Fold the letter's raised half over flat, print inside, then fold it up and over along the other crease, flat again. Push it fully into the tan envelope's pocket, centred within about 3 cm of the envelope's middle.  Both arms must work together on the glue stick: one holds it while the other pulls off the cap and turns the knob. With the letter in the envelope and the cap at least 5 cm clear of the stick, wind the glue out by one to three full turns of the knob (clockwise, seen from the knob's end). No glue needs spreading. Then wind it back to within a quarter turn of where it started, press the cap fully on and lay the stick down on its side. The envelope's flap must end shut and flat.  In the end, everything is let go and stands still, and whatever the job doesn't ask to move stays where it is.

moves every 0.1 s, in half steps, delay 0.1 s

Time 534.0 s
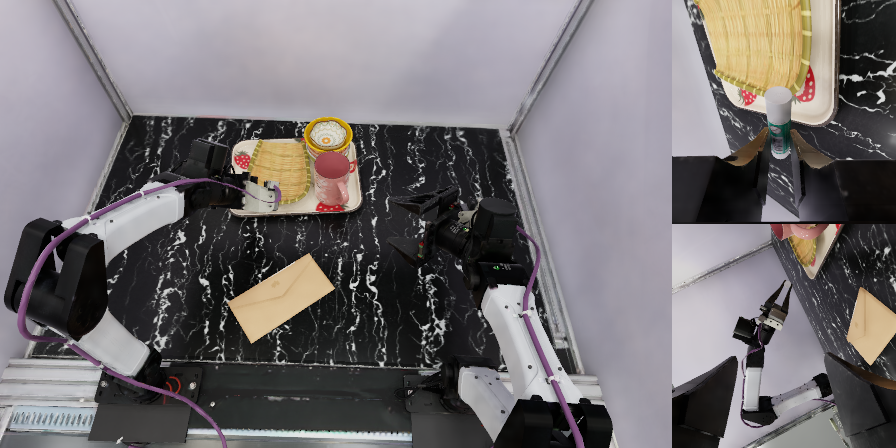C558 R529666354434535567506591459087 L442695388533578553495558418019

R500510490 L326570398420472541490
R500510492 L331558385417472539490
R501510494 L353556377420476533490
R501512496 L374554375425480528490
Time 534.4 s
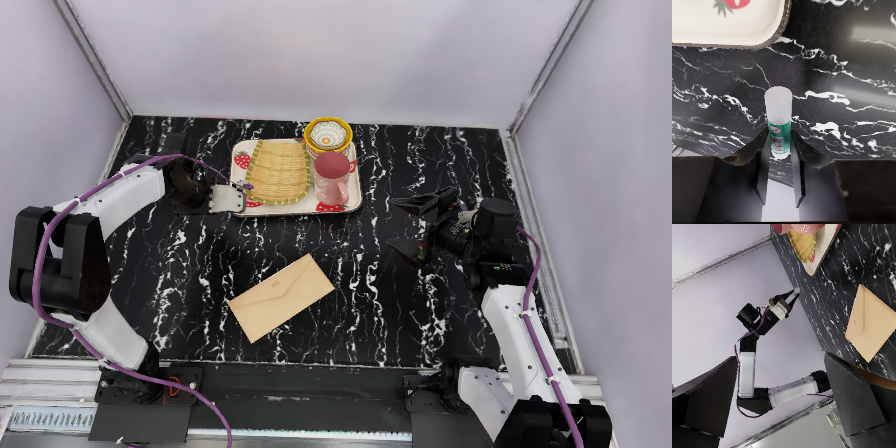C558 R528666353433534566507591460087 L414704378509596525505525403019

R502510498 L416564398441490519490
R502506500 L449568427458496514490
L477560453472502509490
L487556461478502508490
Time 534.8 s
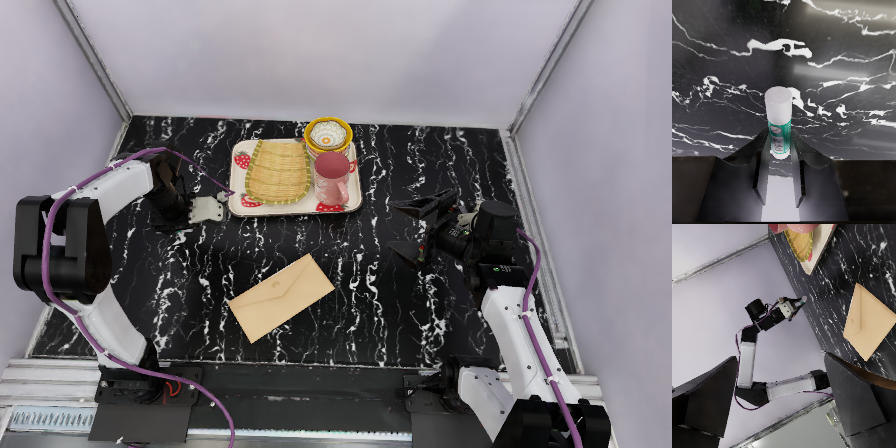C558 R529667352433535565507591459087 L404712368502600507509507401019

L490540469485502505490
L491528474487502506490
L491520474487502506490
L493516474487502506490
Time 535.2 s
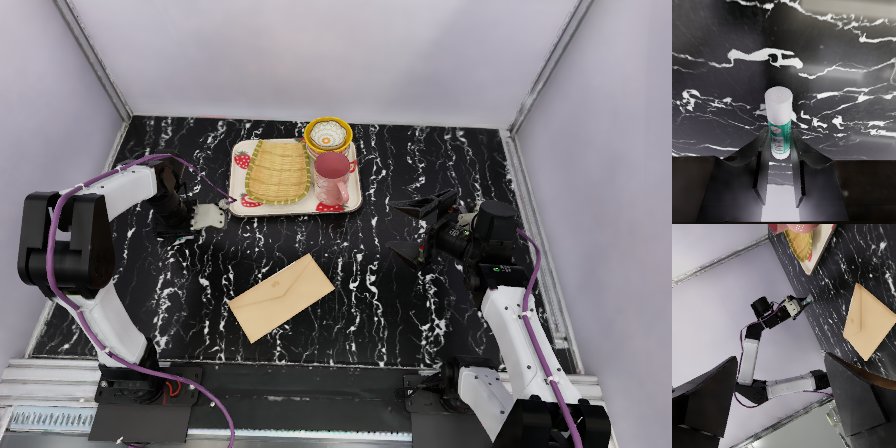C558 R529667352433535565507591459087 L404715368502600506509506401019

L491516472487502506490
L492516470485502505490
L491516472485502503490
L494512476487500504490
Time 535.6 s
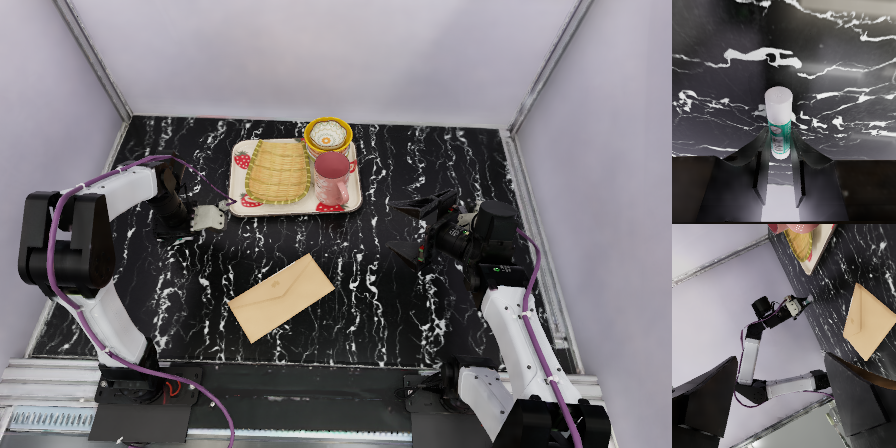C558 R529667352433535565507591459087 L404716367501600505508504400019

L498502481491500502522
L497496483494500501522
L499476485494500501520
L500456492
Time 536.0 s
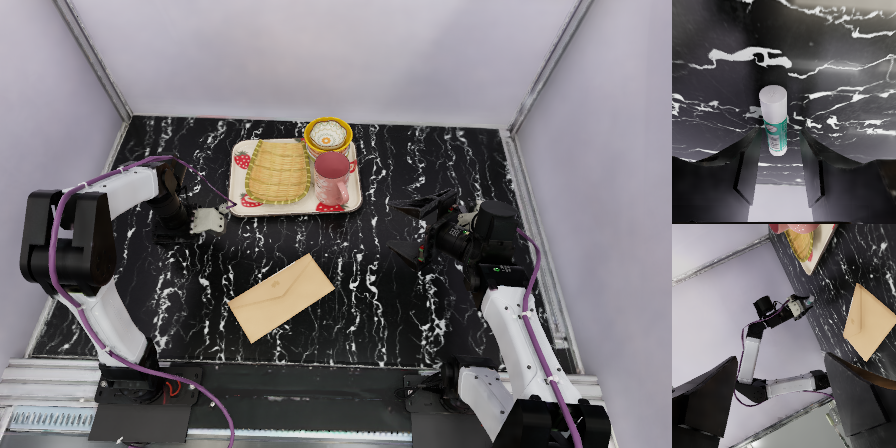C558 R529667352433534565507591459087 L403717365500600501508501400040

L500428498500500500540
L500402508504500499540
L501388515509500498535
L502386511509500498509
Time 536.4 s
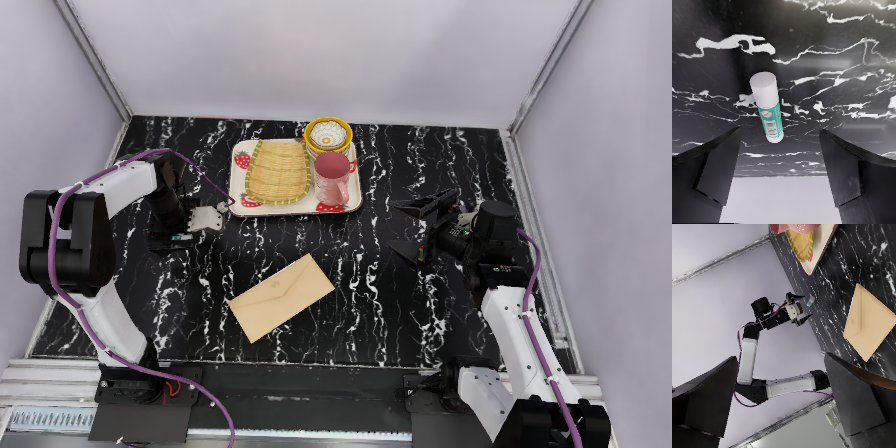C558 R529667352433534565507591459087 L403709365499600498508498400081

L504414503506500499505
L502442498
L503462496
L502468502507498497500
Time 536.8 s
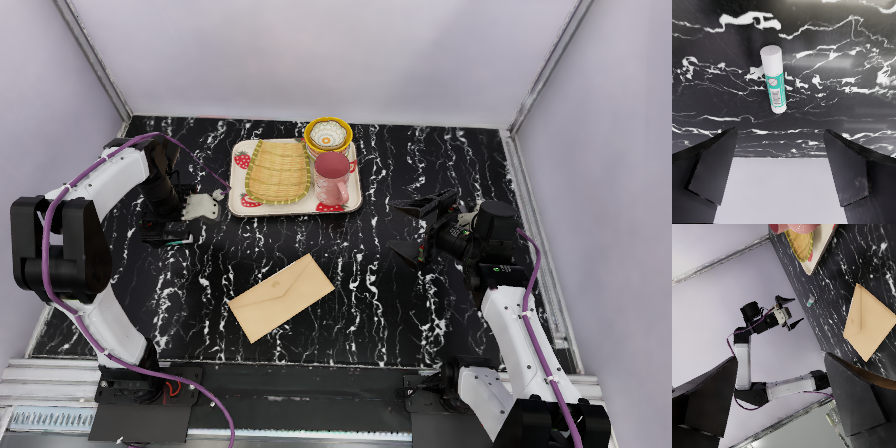C558 R529667352433535565507591459087 L403702364499600496508496400086

L502468509511498498500
L502468513511498498500
L504468513511500498500
L502472513511498498500
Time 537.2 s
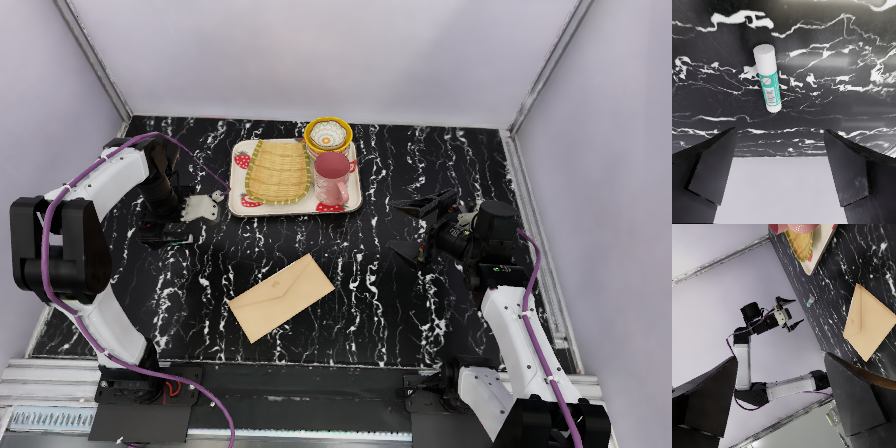C558 R529667352433535565507591459087 L403701364499600497508497400086

L502478511509498498500
L503492505
hold
L504504501
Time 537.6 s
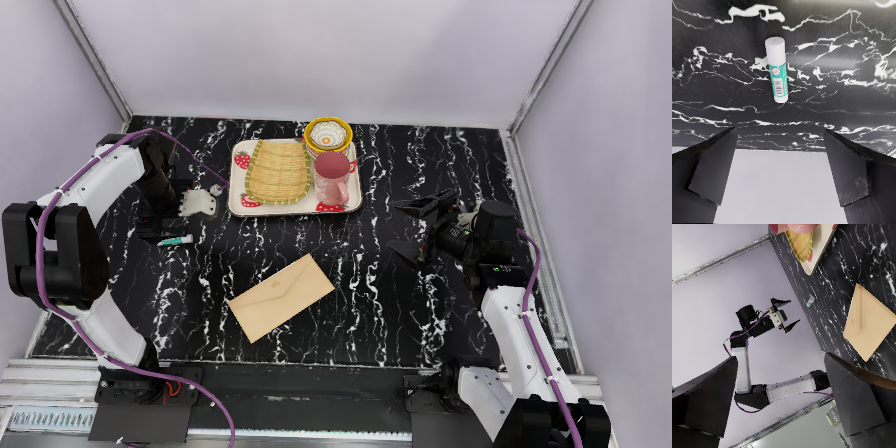C558 R529667352433535565507591459087 L403698365499600501508501400086

L502504500
L502504500
L502504500
L502504500
L502504500
L502504500
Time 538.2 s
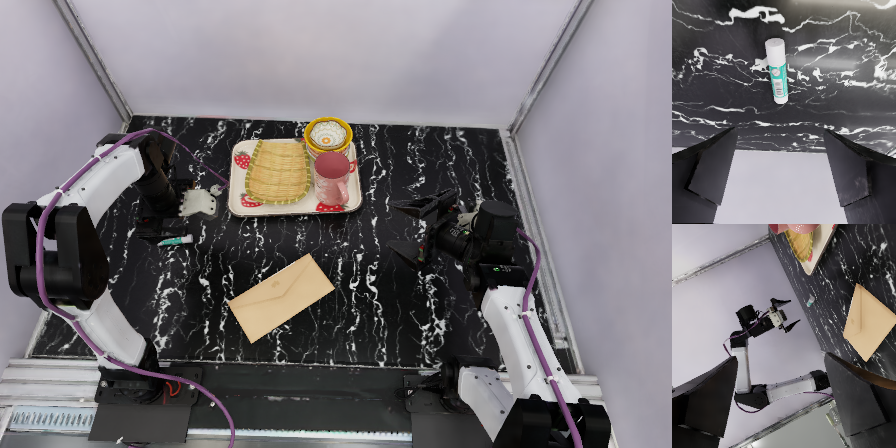C558 R529667352433535565507591459087 L403698365500600501508501400086

L500504500
hold
hold
hold
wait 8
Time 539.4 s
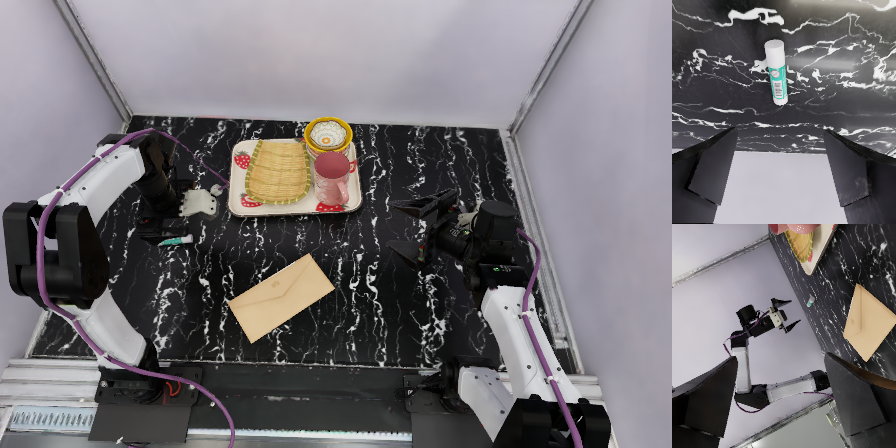C558 R529667352433535565507591459087 L403698365500600500508500400086

done
